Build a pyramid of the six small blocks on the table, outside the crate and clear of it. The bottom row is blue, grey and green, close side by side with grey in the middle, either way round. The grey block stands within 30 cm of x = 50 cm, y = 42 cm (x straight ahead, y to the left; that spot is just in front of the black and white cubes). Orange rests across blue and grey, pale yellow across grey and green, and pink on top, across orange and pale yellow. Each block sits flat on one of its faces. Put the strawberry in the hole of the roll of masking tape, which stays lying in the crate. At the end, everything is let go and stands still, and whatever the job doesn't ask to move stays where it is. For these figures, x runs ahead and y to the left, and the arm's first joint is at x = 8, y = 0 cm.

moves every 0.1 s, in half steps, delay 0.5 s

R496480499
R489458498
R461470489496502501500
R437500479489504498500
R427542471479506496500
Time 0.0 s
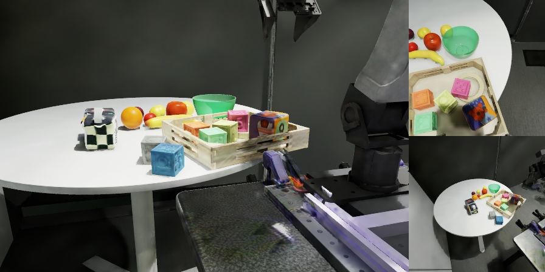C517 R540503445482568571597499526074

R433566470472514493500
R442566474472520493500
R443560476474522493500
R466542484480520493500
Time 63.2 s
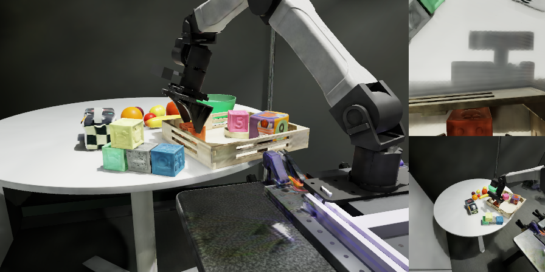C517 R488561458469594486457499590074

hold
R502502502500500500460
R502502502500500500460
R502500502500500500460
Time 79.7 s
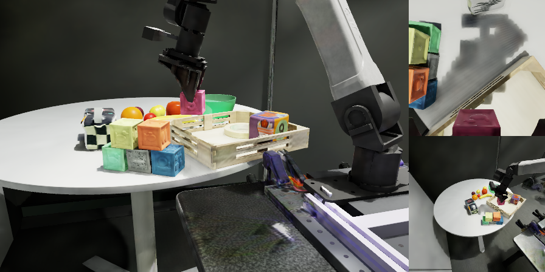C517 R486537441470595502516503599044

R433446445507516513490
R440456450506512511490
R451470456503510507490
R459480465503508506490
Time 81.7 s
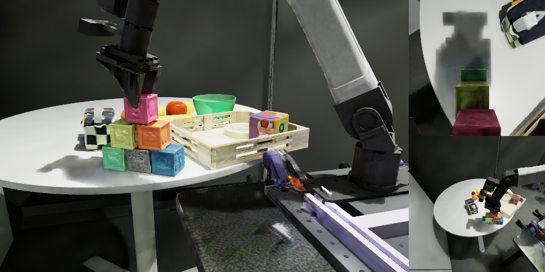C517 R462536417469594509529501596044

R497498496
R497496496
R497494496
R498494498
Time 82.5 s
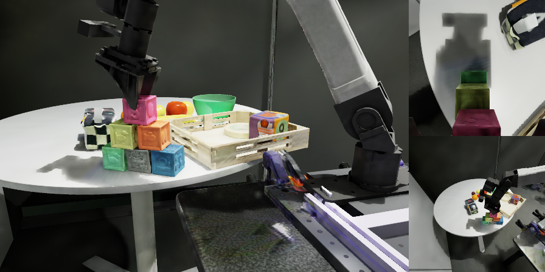C517 R462536417468594509529501596044

R500496500500500502531
R500496500500500502529
R502496500500500500509
R502494500
R500494500
R502494500
R502494500
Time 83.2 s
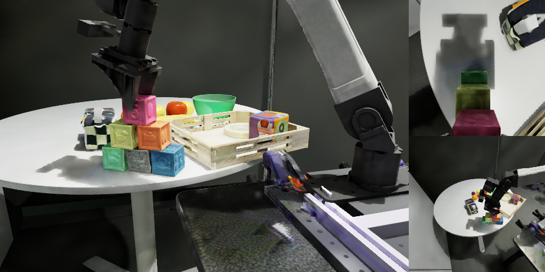C517 R462537417468594509529500596075

R502470500
R502448500
R502406500
R502380502
R508384523501506504500
R518408543499512504500
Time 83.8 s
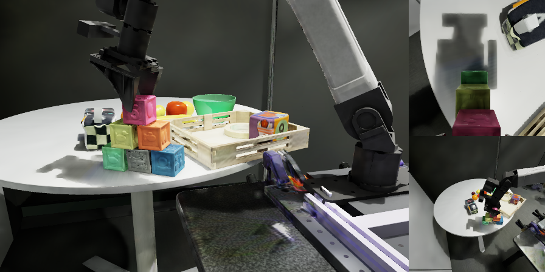C517 R462536417468594509529501596074

R526466562496516503495
R531508580494520503495
R524528573494520503500
R508528576500518510500
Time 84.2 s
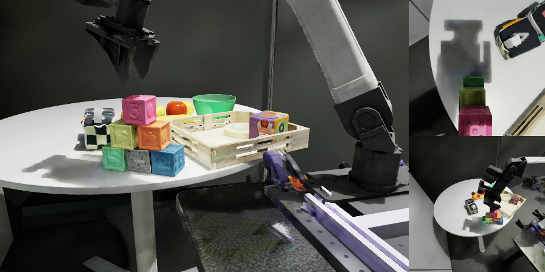C517 R458514419459590514529498596074

R493516583506518521500
R487510582509516525500
R486502588513518528495
R486490598520520533495
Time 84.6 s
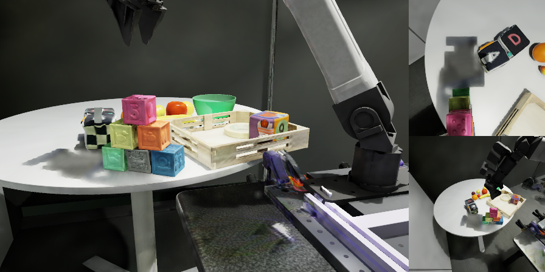C517 R463506430455587520539499592068

R485488592520518533500
R485494594522520532500
R482500599523520534500
R483504593522518530500
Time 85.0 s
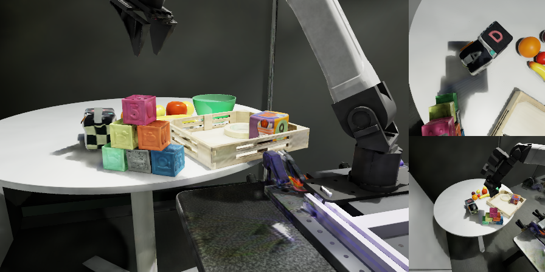C517 R464512440452584525547501588067

R486508596524520532500
R484508599526520532500
R485510592526520530500
R485512594526520528493
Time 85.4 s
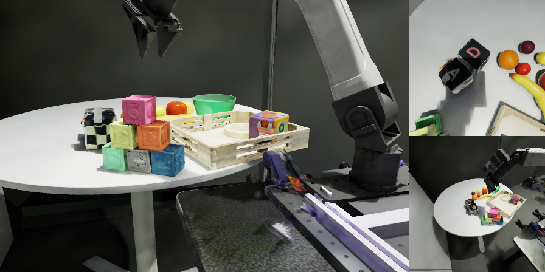C517 R464514453445575537556501583063

R486520598528522527493
R490534598525522526500
R492558597517518517500
R491578595510512510500
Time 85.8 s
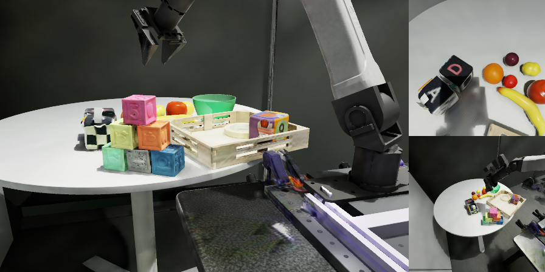C517 R464519464441565547563502577063

R493590593507508505500
R494566568505506503500
R491556561505504503500
R487550561507502503500
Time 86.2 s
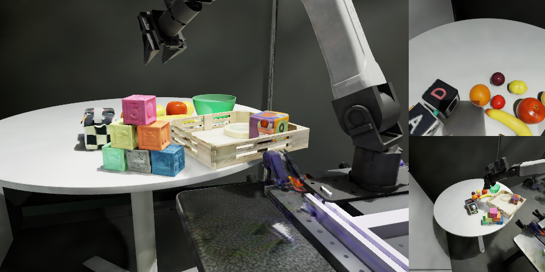C517 R462519476437550560570501572058

R482558568507500505500
R490562555
R497576539
R497572529
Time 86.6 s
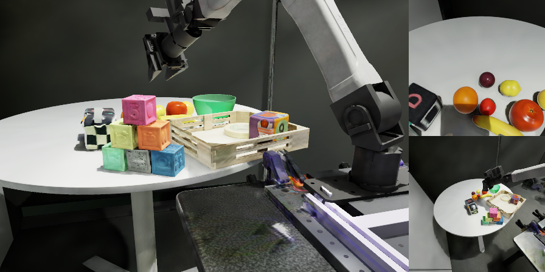C517 R463533485440551562573502569057

R491564528
R491558526
R495550525
R496544521
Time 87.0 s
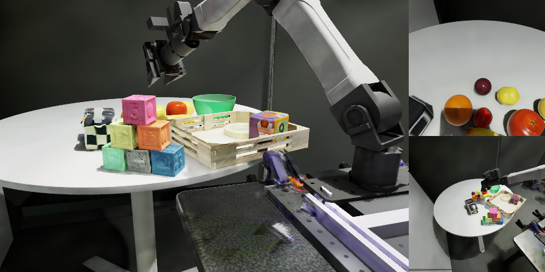C517 R461538492440548564573502568057

R496540521
R498540521
R498542521
R499546518
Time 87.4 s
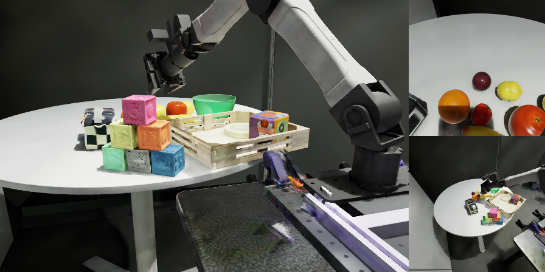C517 R460545493439548563573502568057

R499546518
R501540516
R503534514
R503528514
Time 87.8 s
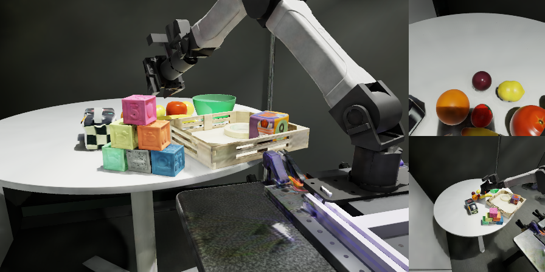C517 R459547494439547564573502569057

R503526514
R503528514
R503528514
R504528511
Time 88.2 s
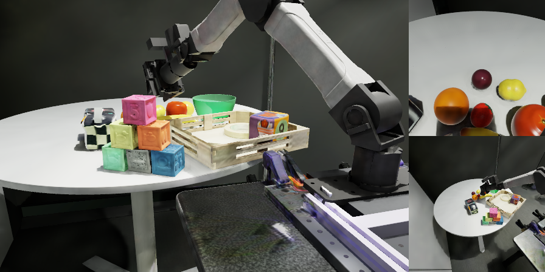C517 R459549495439547563573502569057

R505522505
R502510502
hold
R498494500
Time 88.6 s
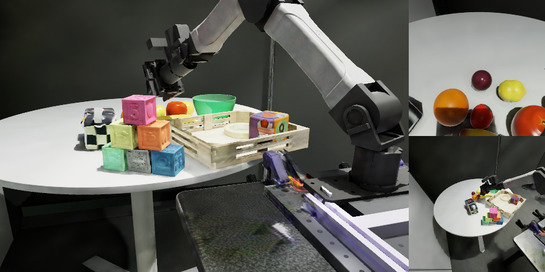C517 R459550496439546564573502569057

R498494498
R498496500
R498496500
R498496498
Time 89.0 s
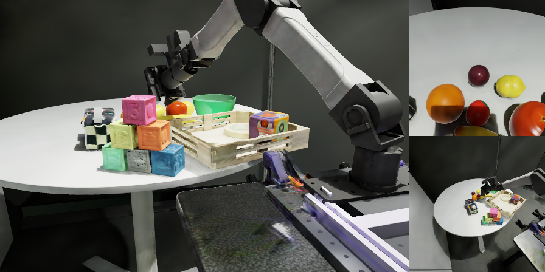C517 R460553497439548564573501569057

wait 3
R494502509
R487508519500502498500
R477514531498504498500
R476534535493506493500
R479556530488508490500
R486572525483510487500
R499572504481508487500
R503576493481506487500
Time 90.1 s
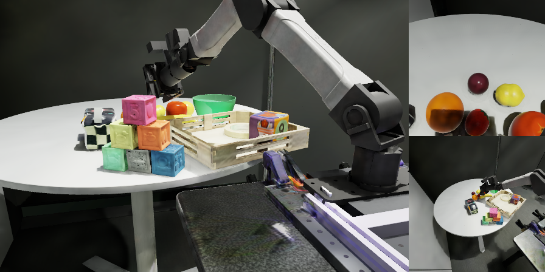C517 R457550500438544565573501569057

R508572486484506489500
R504564491486506492500
R502560489489506494500
R502550489489504494500
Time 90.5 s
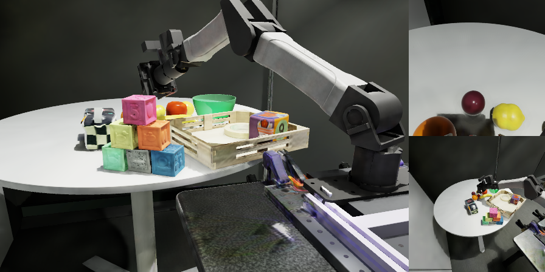C517 R452552509439542567574500567057

R502544489491504496500
R500540492493504495500
R500542492493504495500
R501546494493504495500
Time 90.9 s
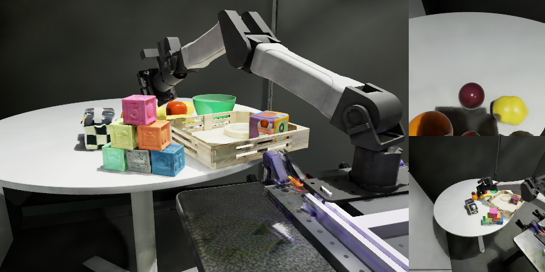C517 R452558509441546566575500566057

R500544492493502497500
R502536491493502497500
R502528491493502497500
R500526492493502497500
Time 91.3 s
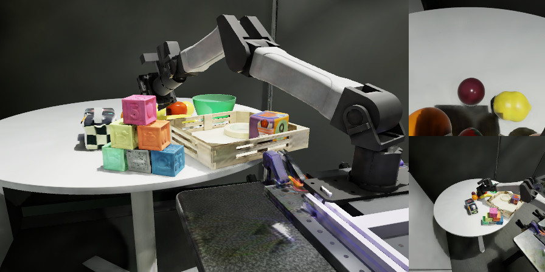C517 R452560509442547566575500566057

R500526492493502497500
R500526492493502497500
R502526489493502497500
R502520491493502497500
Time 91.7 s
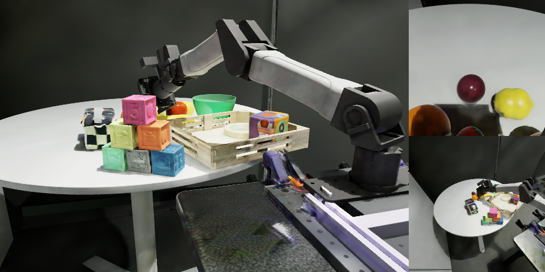C517 R452563509442548566575500566057

R503512493
R503510495
R504506497
hold
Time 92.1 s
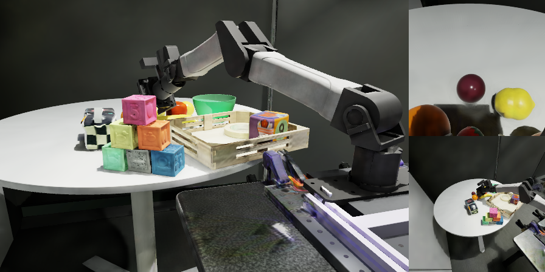C517 R452564509442548566575501566057

hold
hold
R500502500500500500460
R500502500500500500460
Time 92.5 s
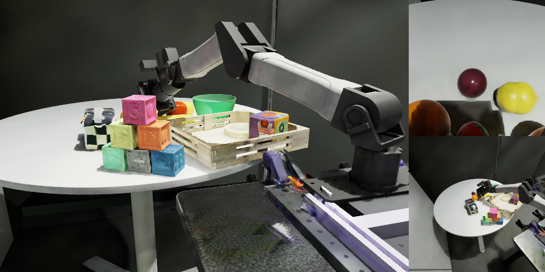C517 R452565508443550565576501565057

R500502500500500500460
R500502500500500500463
R500502500500500500464
R500502500500500500464
R498478502504500501490
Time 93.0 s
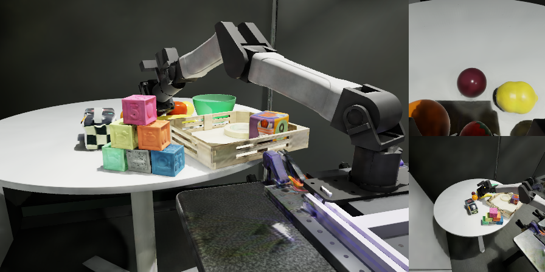C517 R452565508443550565576501565037

R497454507507500505490
R494408511512500508490
R490366514516500511490
R503342507519500513490
R503346507519500513490
R513336506521500512490
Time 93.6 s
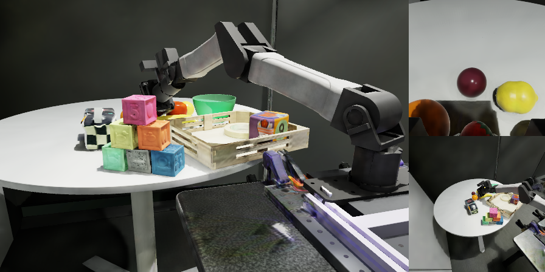C517 R452566508443550566576501565037

R505358515521500514490
R531388500514500508490
R553408490507500503490
R564420486502500500490
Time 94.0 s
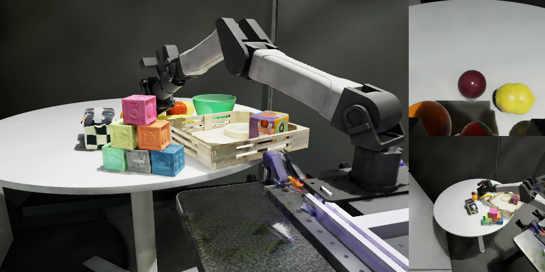C517 R453560506443550565576501565037

R574412492502502500490
R578408491502500498490
R584416480499498494490
R558426485
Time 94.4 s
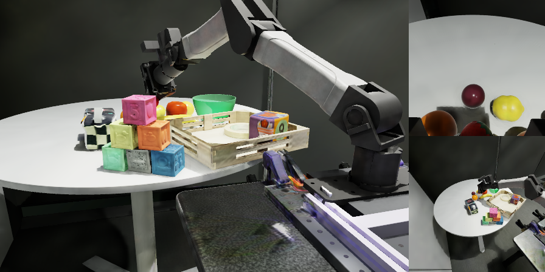C517 R456552504443549566576501565037

R559438481499496494490
R565450476495496493490
R579458465490496490490
R563452478495496493490
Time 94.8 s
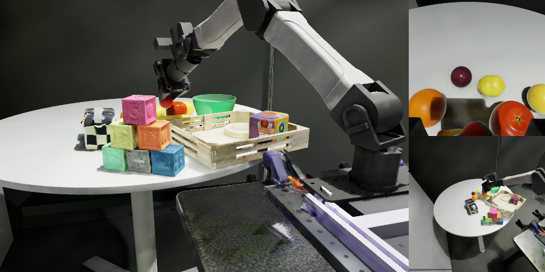C517 R468548501447555565578501562037

R566450482497498493490
R569452477497496493490
R579458467492496489490
R561456476495496493490
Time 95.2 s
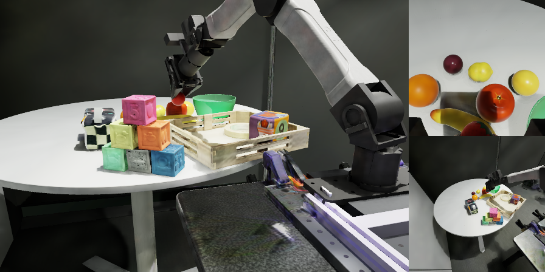C517 R478548497450562561578501562037

R563456480495496493490
R569462475495496493490
R581470464490496492490
R562464474495496493490
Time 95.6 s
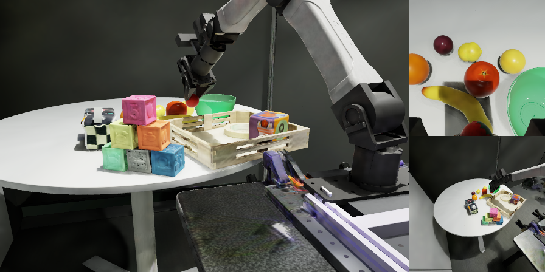C517 R489548493455569557579501561037

R563468478497496493490
R565470476497496493490
R574476470492496491490
R556472475495494495490
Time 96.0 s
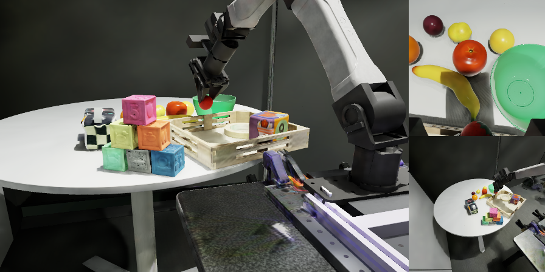C517 R500549489460575552580501560037

R552472484499496496490
R542474486504494499490
R536474487504494499490
R531472492506494501490
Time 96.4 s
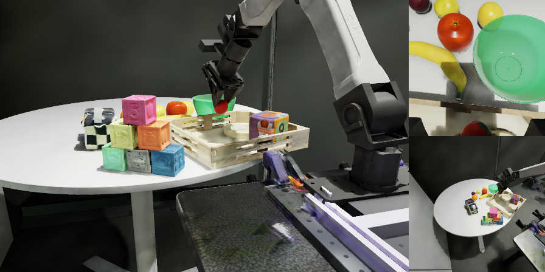C517 R510552485465581546580501560037

R527466501509496502490
R517466505511496504490
R510466510513496504490
R505466513515494505490
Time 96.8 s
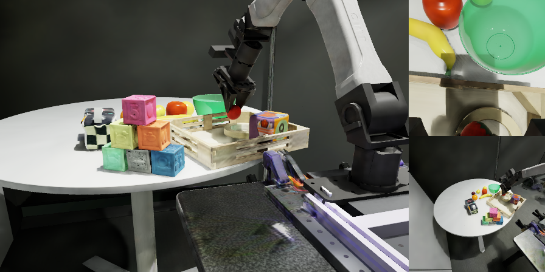C517 R518555481468585541581502559037

R501466518515494505490
R502466520516496507490
R502462524518496507490
R500462522515496505490
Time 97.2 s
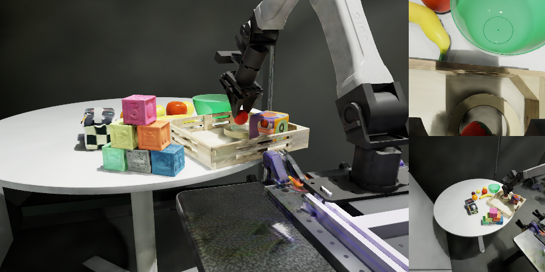C517 R522558479469587539581502559037

R500460520515496505490
R498456523515496505490
R498456521515498505490
R498456521515498505490
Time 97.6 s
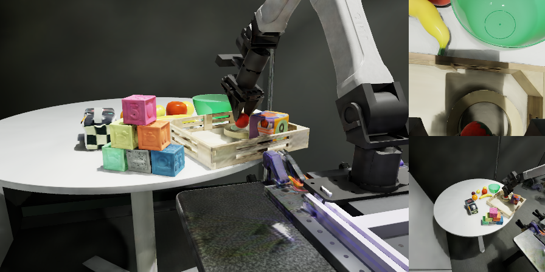C517 R523560478469587539580503560037

R498456521515498505490
R497458519513498506490
R499468514511498504490
R500484508507498503490
hold
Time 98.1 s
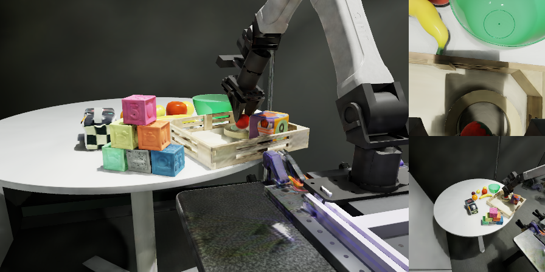C517 R523560478468586539580502560037

R499508496
R501510494
R501508496
R501506496
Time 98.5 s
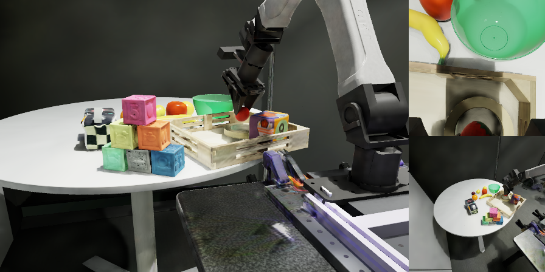C517 R523554481466583545579500561037

R501506496
R502506498
R502506498
R500504498
R502504498
R504518499
R508528499
R508528499
R507532503
R501532508
R498534509
R499536504
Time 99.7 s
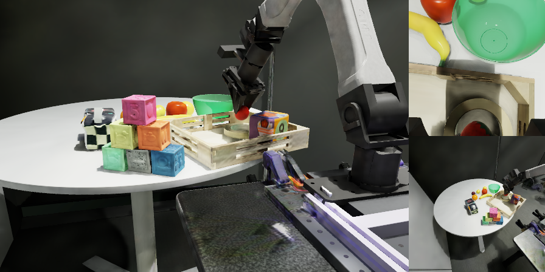C517 R523555481465583544579500561037

R499538504
R499536504
R497534507
R499528504
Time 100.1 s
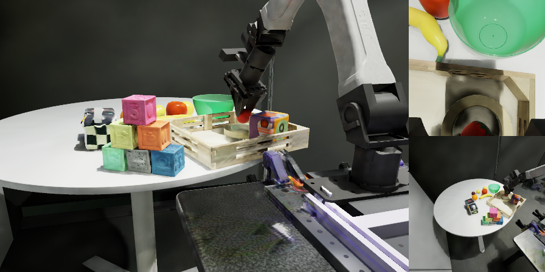C517 R524557481466583545579500561037

R499522504
R499518504
R499516504
R499516504
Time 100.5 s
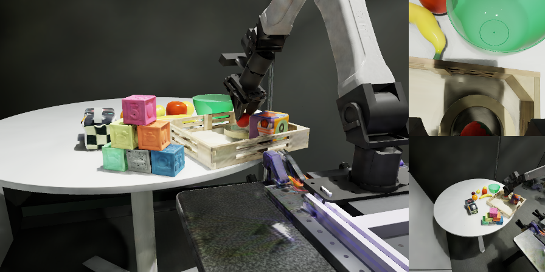C517 R524561480466583544579500561037

R498516502
R500510500
hold
hold
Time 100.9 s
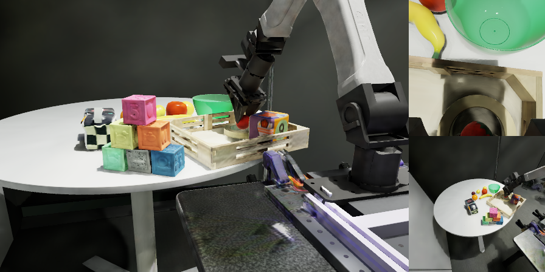C517 R524561481466583545579500561037

hold
hold
hold
R500498500498500498517
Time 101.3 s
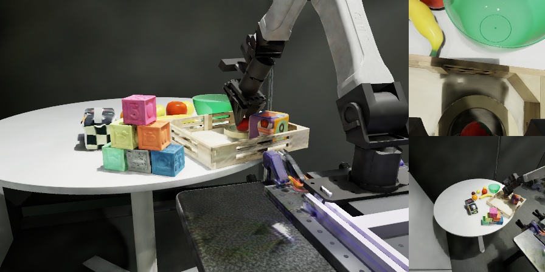C517 R524564481466583544579500561037

R500498500498500498517
R500498500498500500517
hold
hold
hold
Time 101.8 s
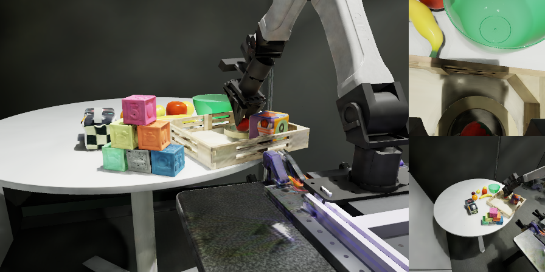C517 R524564481466583544579500561037

hold
R500476502
R500454500
R503414493
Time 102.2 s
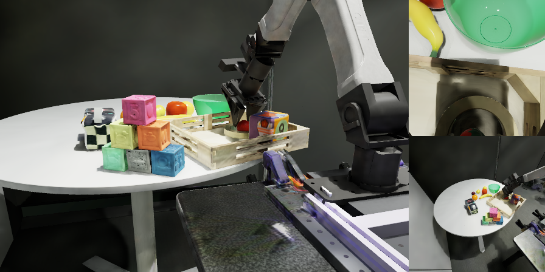C517 R524564481466583544579501561054

R504376487
R507348474504500499515
R510332468506500501515
R512356465506500501513
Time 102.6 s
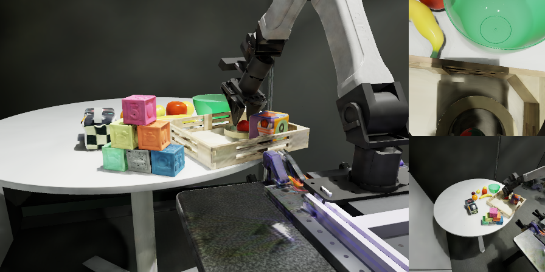C517 R524562481466584543579501561054

R513394461
R510444468
R509476472
R505486483
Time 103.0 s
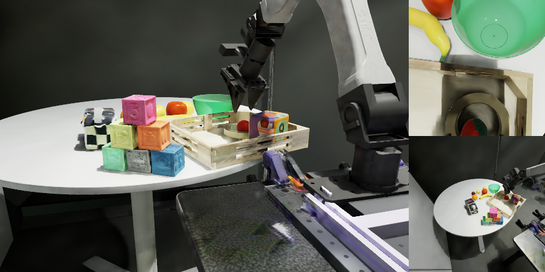C517 R524546480466584543579501561071

R504482491
R503480495
R502480498
R502480498
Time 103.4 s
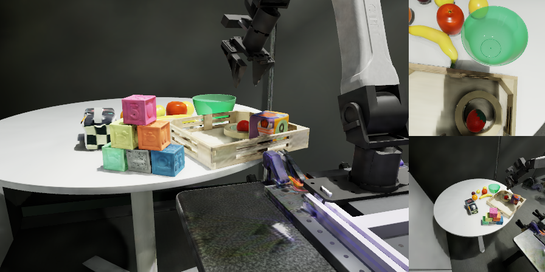C517 R525534477466583544579501561073

R500480500
R500486500
R500496500
R500504498
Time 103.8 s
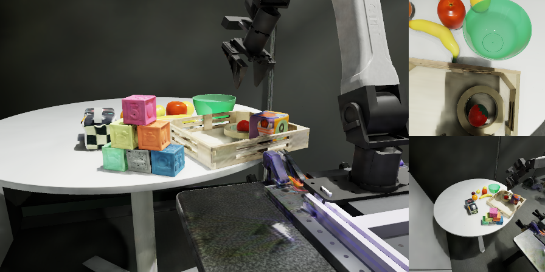C517 R526535475466584541579502561073

R500506498
R500506498
R502506500
R500506500
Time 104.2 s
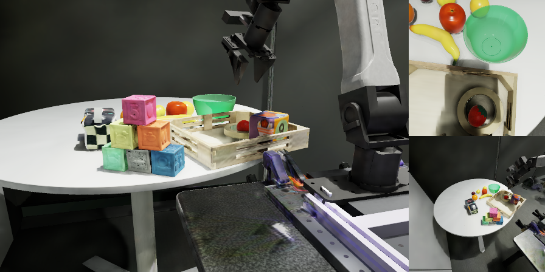C517 R526532475466583544579501561073

R502506498
R500506500
R500506500
R500502500
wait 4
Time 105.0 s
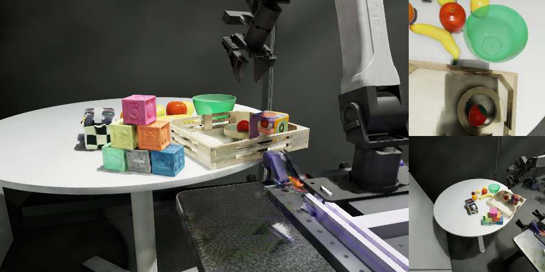C517 R526532475466583543579501561073

hold
hold
hold
hold
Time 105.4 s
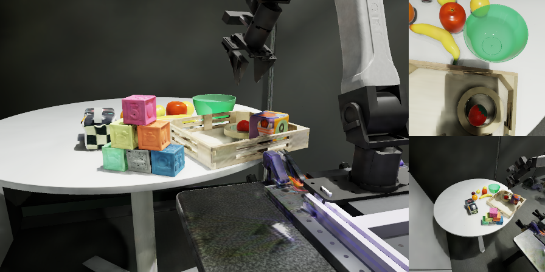C517 R526532475466583543579501561073

hold
hold
hold
